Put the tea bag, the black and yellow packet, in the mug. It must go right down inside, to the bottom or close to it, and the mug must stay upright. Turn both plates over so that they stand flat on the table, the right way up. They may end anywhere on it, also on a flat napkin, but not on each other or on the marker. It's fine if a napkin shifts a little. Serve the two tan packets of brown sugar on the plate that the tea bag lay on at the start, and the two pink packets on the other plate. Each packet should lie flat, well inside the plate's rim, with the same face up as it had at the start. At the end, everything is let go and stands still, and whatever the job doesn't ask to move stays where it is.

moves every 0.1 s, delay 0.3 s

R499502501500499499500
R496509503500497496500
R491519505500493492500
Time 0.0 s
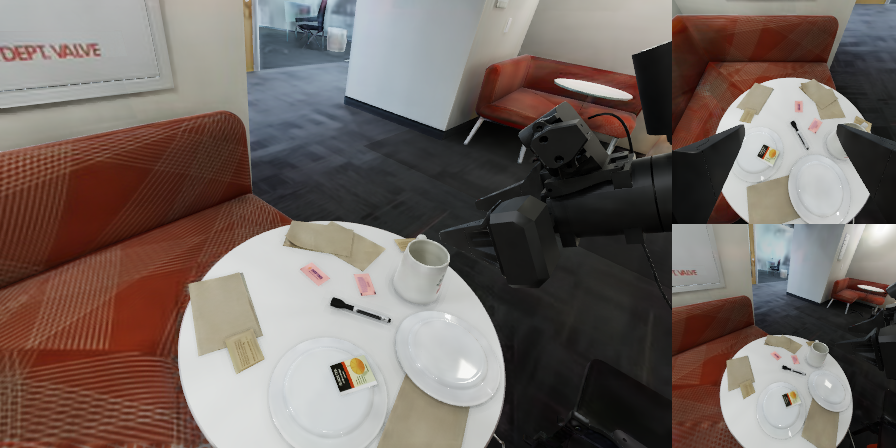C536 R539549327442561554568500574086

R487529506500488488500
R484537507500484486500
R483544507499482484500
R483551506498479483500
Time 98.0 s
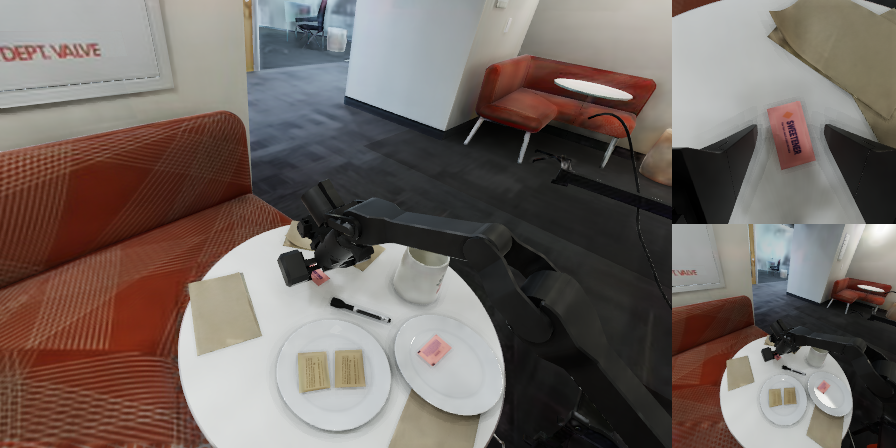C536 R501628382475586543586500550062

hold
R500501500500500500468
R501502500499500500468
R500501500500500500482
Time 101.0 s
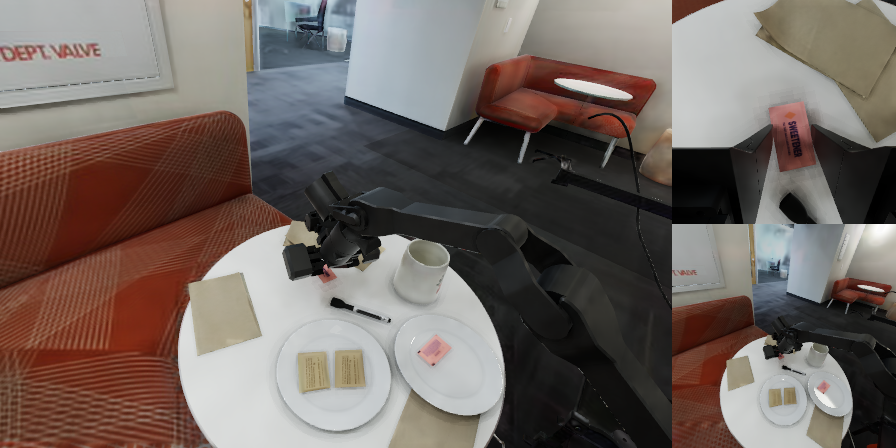C536 R507623378481589541593503536033

R541499469494527499500
R545500465494527499500
R548500463495528499500
R550501461497528498500
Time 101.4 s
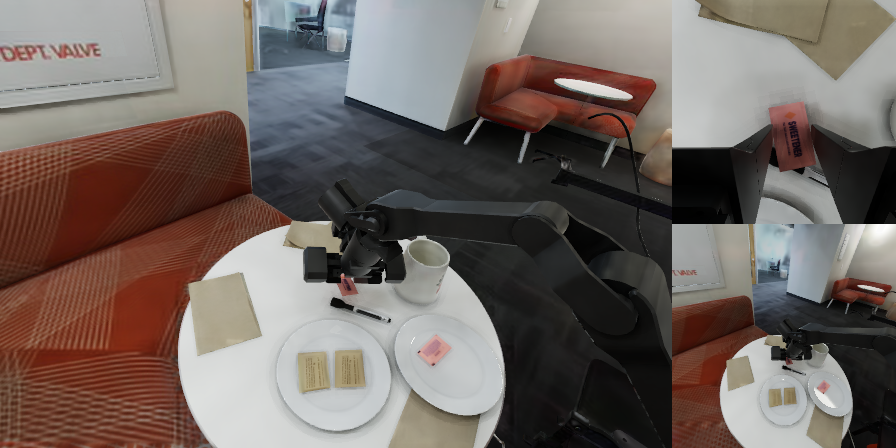C536 R521622367494593538600505504033

R551501461498527498500
R551502461499526497500
R549502462500525497500
R546502464501523497500
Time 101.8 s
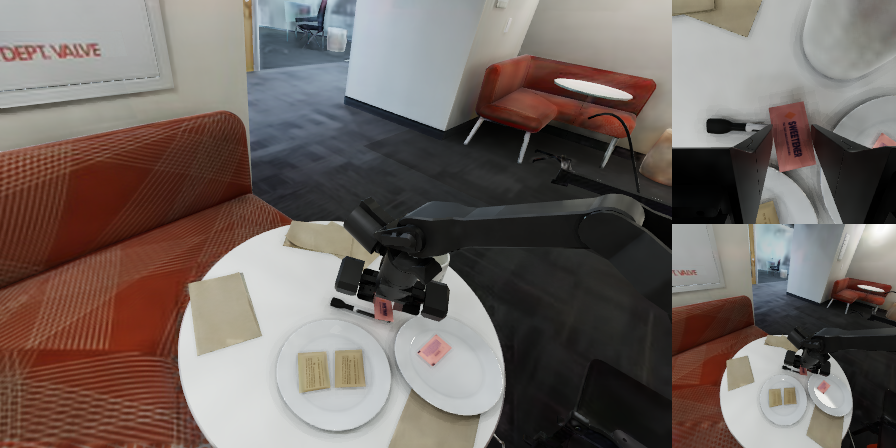C536 R539621352510594533594502466033

R542503467502520497500
R537503471502517498500
R531503476502514498500
R522502482502511498500
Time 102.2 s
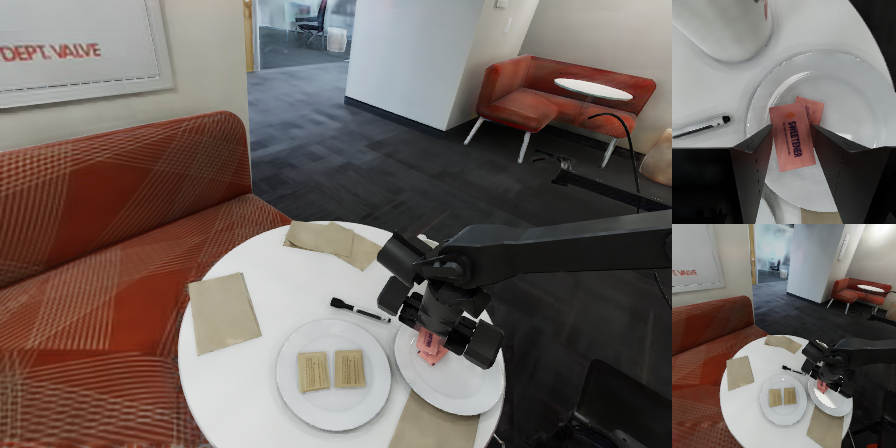C536 R557621338523593529579500438033

R514501490501506499500
R506501496
R502500499
hold
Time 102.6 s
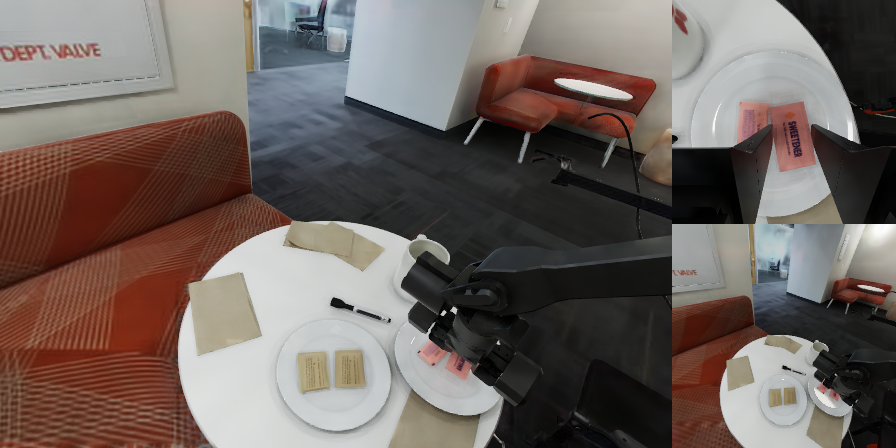C536 R567622330529592527568500427033

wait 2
R501504500
R502508500
R502511499
R501510500
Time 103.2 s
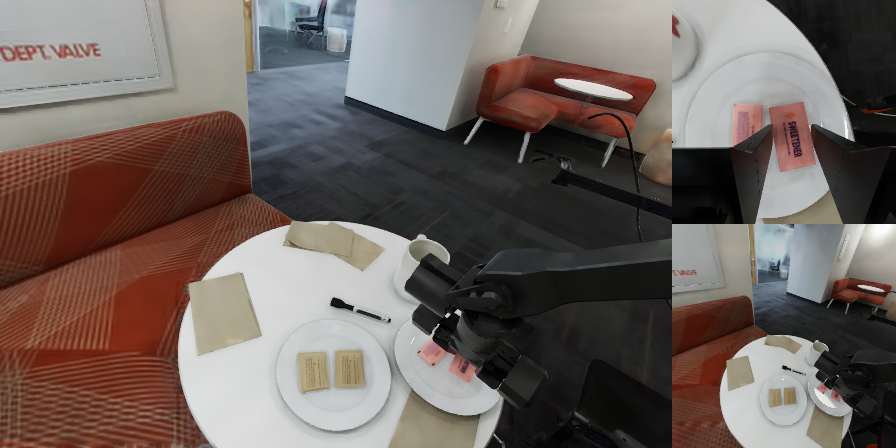C536 R567622330529592527568500427033

R501507499
R501506499
R501506499
R501507499
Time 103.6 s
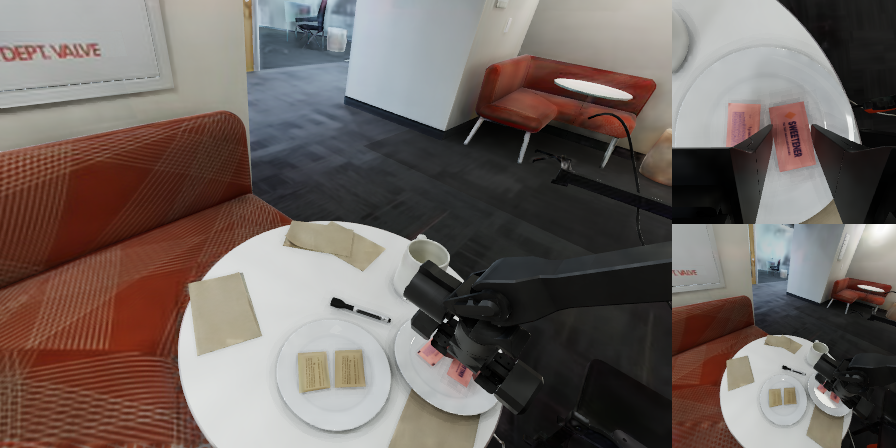C536 R567625330529592527568500427033

R501504500500500500514
R501502500500500500512
R501501500500500500507
hold
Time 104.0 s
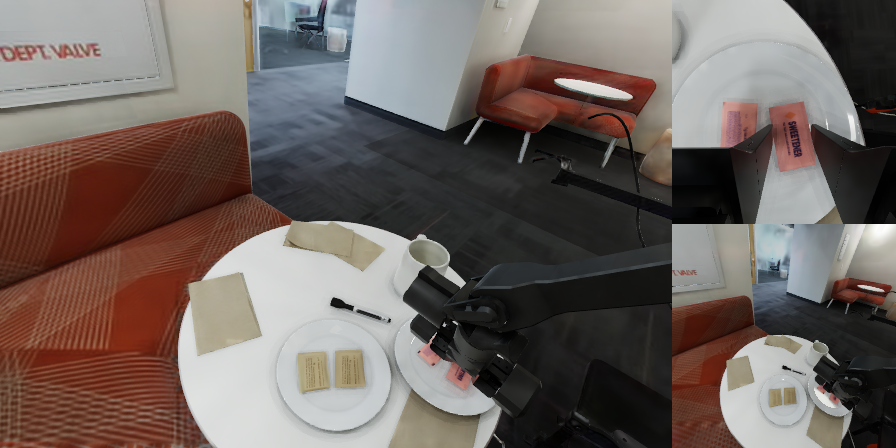C536 R567627330529592527568500427036

hold
hold
hold
R500495500
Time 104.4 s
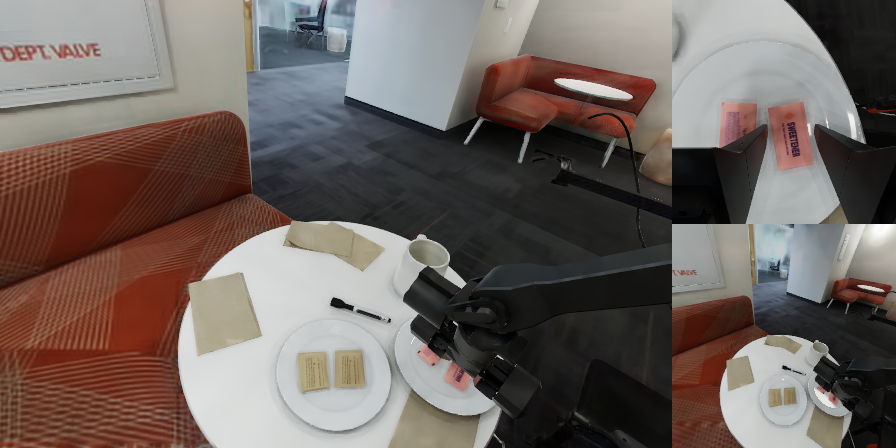C536 R568628330529592527568500427044

R500489499
R500488500500501499522
R500490500500501500522
R500491500500500500529
R500491501501500500517
R500495500500500500509
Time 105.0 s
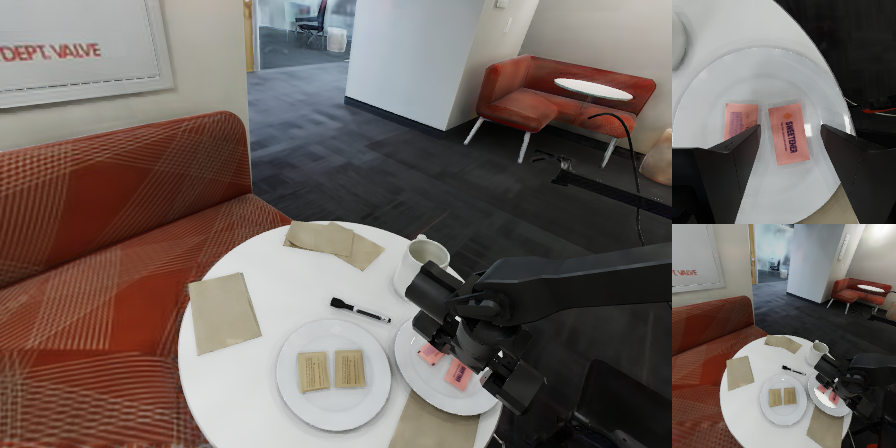C536 R568624330529592527568499427069

hold
hold
hold
hold
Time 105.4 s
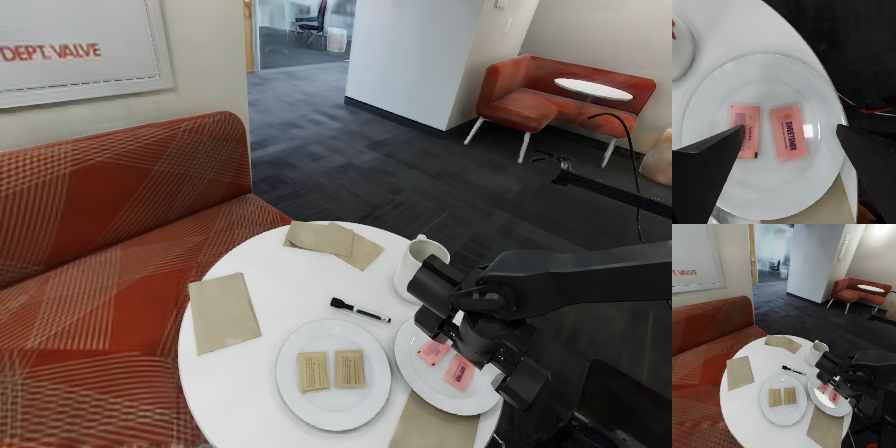C536 R568622330529592527568500427086

hold
R500493499
R502477495
R505458491
R509449485
R511452483
R509467487
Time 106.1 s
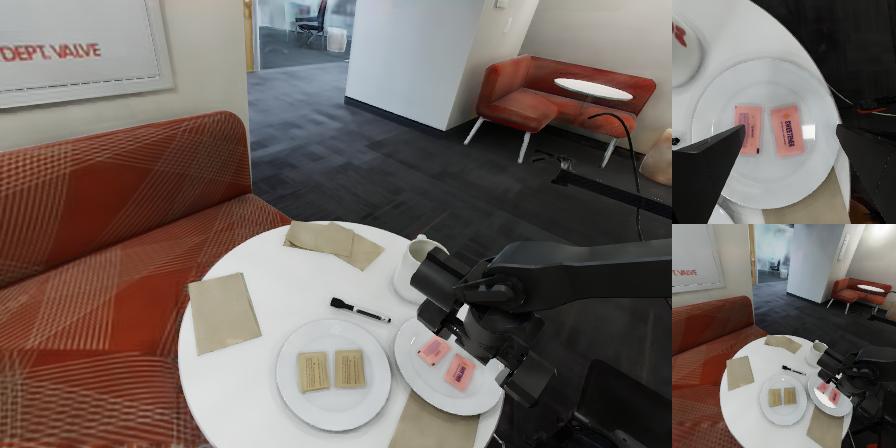C536 R568613329529592527568500427086

R504485495
R501497499
hold
hold
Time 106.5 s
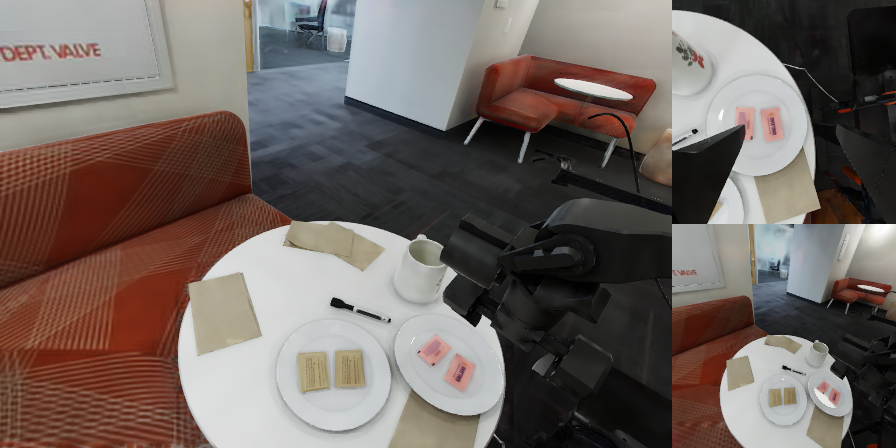C536 R572599324529592527568500427086

hold
hold
hold
hold
